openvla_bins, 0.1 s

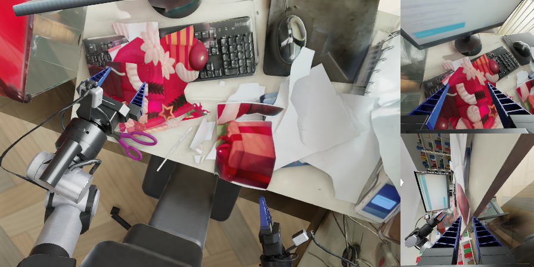R 180 193 1041, -15 -99 -2, 26 -6 96, 28. L -179 -135 867, 42 -82 39, 91 40 -12, 94. Camera 950, -14 36 -92

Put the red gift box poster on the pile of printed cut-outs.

127 123 127 128 128 128 66 127 133 134 115 132 126 216
